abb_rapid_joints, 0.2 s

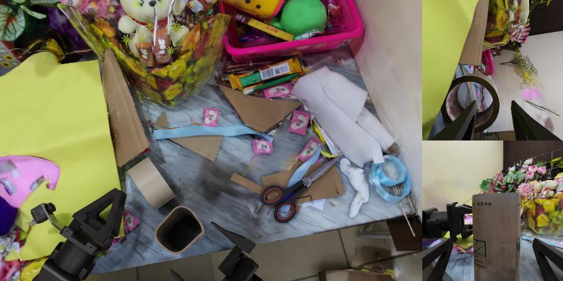R joints -14 8 43 -66 -12 13 -40, 429 55 76, 61 70 37, 76 -66 0, 99. L joints 10 -3 13 72 87 -14 -43, 517 197 85, 85 -52 4, -10 -9 99, 42. Camera 420 27 642, 34 1 -94, 1 -100 -1
T_ROB_R: MoveAbsJ [-14.2,8.0,42.6,-66.0,-11.8,12.8,-40.0], vmax, fine, tool0;
T_ROB_R: g_MoveTo 99.2;
T_ROB_L: MoveAbsJ [10.0,-2.6,12.9,72.4,86.7,-13.9,-43.3], vmax, fine, tool0;
T_ROB_L: g_MoveTo 41.8;

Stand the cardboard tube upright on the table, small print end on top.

T_ROB_R: MoveAbsJ [-9.9,13.3,41.1,-75.1,-13.3,13.0,-37.9], vmax, fine, tool0;
T_ROB_R: g_MoveTo 100.0;
